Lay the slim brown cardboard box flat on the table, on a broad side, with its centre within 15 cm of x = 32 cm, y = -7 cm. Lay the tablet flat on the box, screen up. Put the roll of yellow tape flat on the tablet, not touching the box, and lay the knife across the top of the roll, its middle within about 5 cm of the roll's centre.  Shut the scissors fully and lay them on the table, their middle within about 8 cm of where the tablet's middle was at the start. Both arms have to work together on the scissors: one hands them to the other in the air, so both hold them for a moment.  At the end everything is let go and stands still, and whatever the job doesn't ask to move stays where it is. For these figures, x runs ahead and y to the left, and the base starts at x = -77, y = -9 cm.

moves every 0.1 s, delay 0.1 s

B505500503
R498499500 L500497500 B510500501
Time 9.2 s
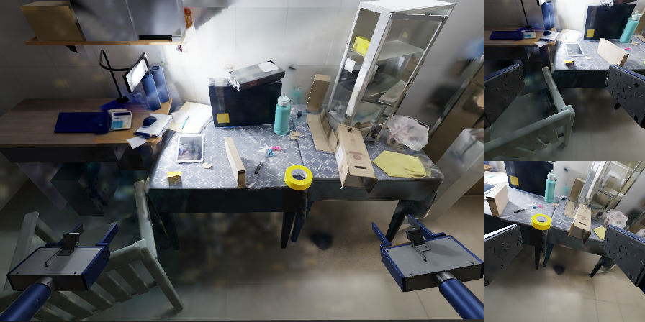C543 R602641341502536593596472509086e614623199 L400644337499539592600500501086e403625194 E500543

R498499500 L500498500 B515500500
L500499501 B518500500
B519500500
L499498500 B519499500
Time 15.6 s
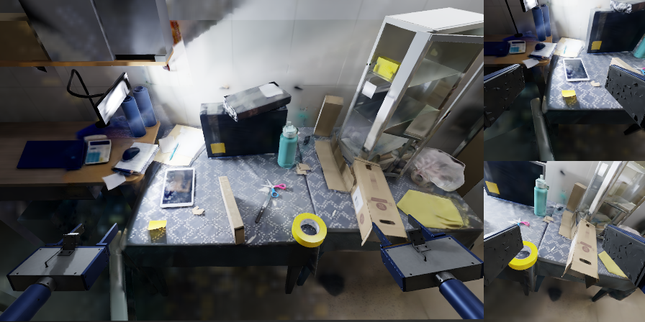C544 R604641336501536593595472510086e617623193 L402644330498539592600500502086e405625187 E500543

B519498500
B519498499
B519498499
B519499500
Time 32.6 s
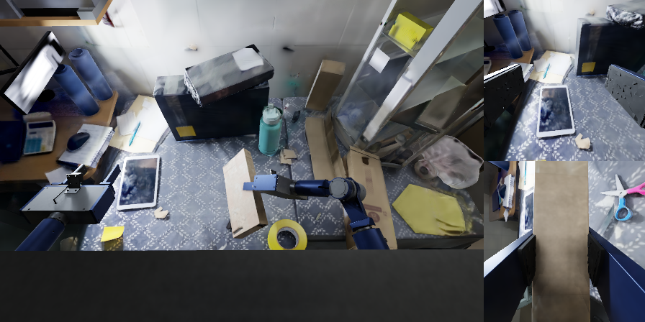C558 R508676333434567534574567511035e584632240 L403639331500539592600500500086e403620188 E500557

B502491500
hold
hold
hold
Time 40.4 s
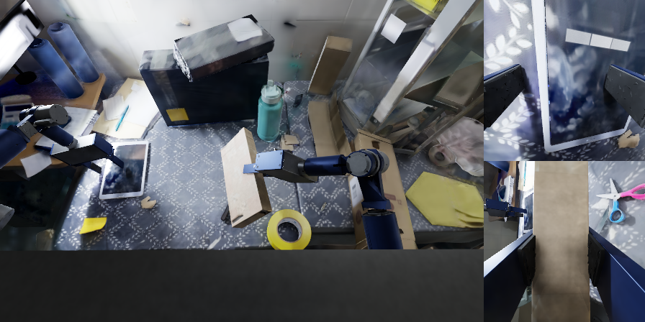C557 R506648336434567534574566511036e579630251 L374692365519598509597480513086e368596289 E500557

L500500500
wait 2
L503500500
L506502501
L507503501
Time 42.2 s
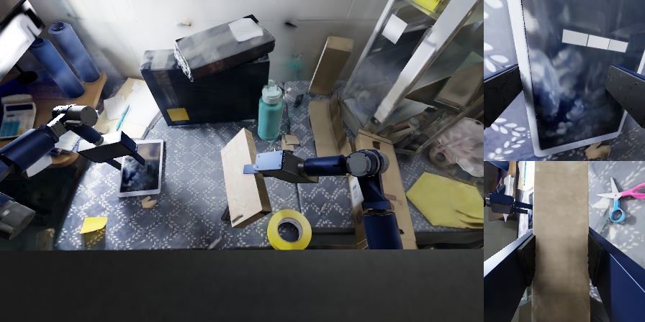C557 R506648336434567534574566511036e579630251 L394693369518598510597481513087e375600292 E500557

L507503501
L507501501
L508499501
L508497501
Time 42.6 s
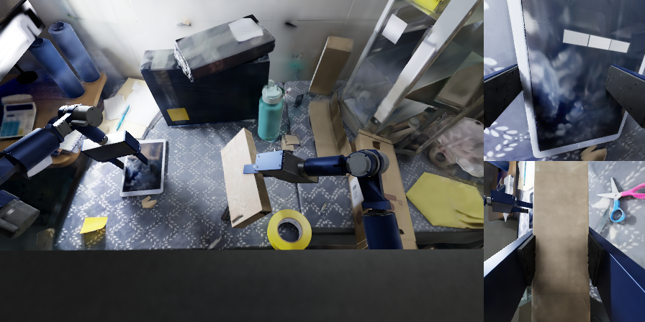C557 R506648336434567534574566511036e579630251 L395693369517598510597482513087e377600292 E500557

L508497500
L507499500
L506501500
L506501501
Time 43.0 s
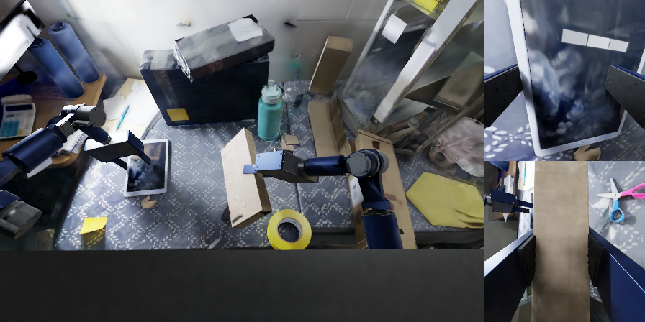C557 R506648336434567534574566511036e579630251 L399693369518598509597481513087e378601292 E500557

L504501500
L502502500
L501504500
L501501501
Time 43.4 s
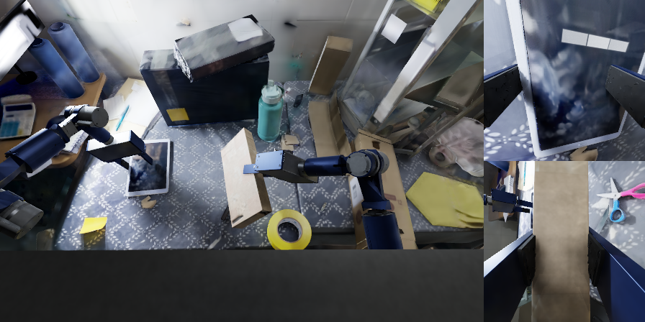C557 R506648336434567534574566511036e579630251 L400693369518598509597481513087e379601293 E500557

L500500500
L500500500
L500499500
L500498500
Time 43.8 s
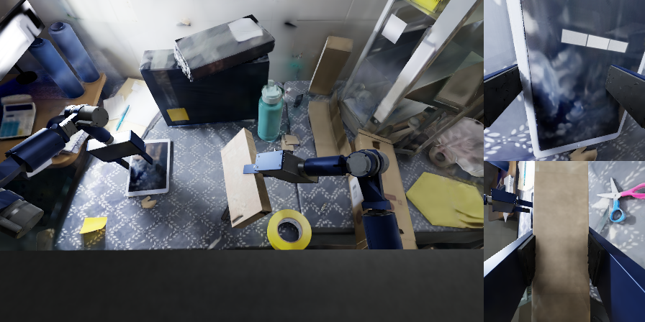C557 R506648336434567534574566511036e579630251 L400693370518598509597481513087e379601293 E500557

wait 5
L511500500
L522500501499501500500
L526501502
L525502503
L524502502
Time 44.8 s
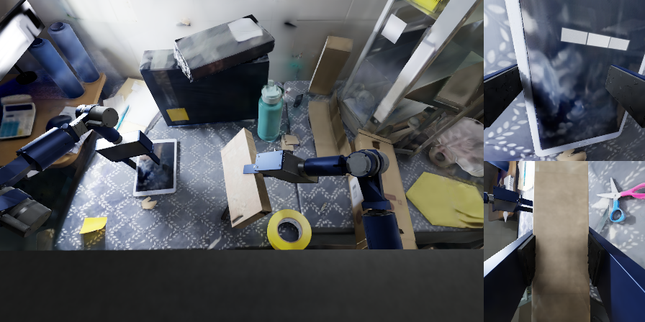C557 R506648336434567534574566511036e579630251 L408693370518598508597481512087e383601294 E500557

L526501503500501500500
L525503503
L525502502501502500500
L525502502
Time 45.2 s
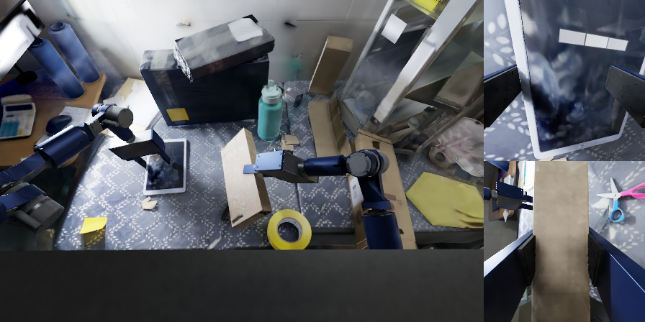C557 R506648336434567534574566511036e579630251 L417694371517598509598482511087e389601297 E500557

L525500501500502499500
L517497500
L532503499e520500505
L525503501500501499500
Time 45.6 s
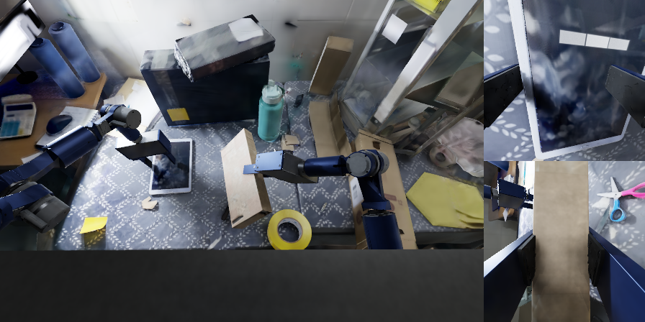C557 R506649336434567534574566511036e579630251 L424694371518598509598482509087e392602297 E500557

L516502501
L509498501500501500500
L509497500e504498502
L511500500
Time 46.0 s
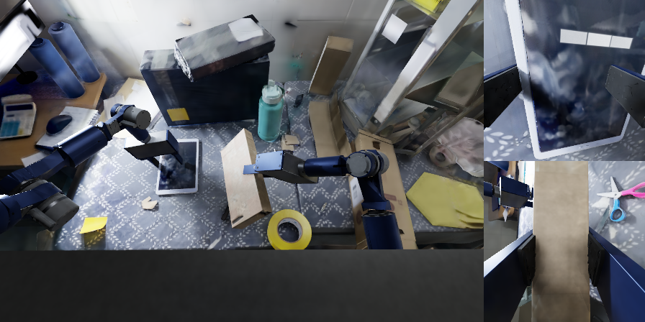C557 R506649336434567534574566511036e579630250 L430695372518598508598482508087e397602298 E500557

L508500501500501500500
L506502501
L506502500
L507499501
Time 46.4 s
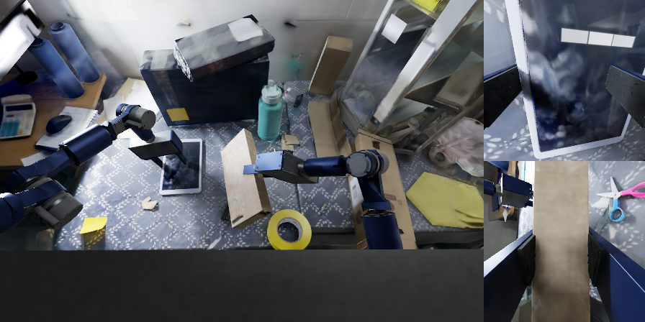C557 R506649336434567534574566511036e579630250 L433695372517598508598482507087e399601299 E500557

L507499501
L505499500
L503499500
L501501500
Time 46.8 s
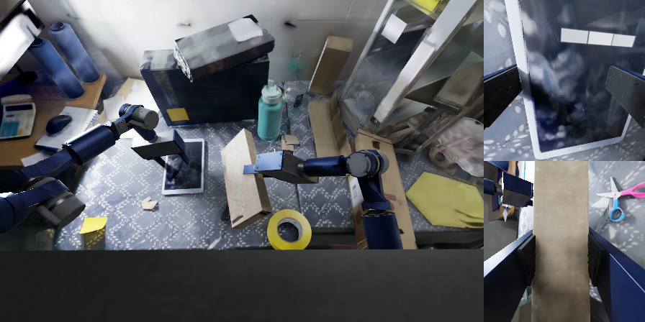C557 R506649336434567534574566511036e579630250 L435695372518598508598482507087e400601299 E500557

hold
L500500501
L500500500
hold
hold
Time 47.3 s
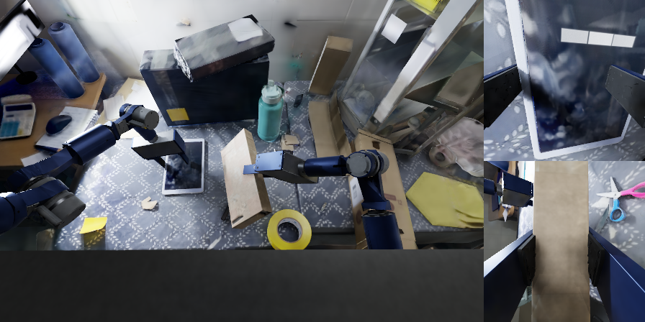C557 R506649336434567534574566511036e579630250 L435695372518598508598482507087e400601299 E500557

hold
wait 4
L497489500
L495478500
L498478515506499504500
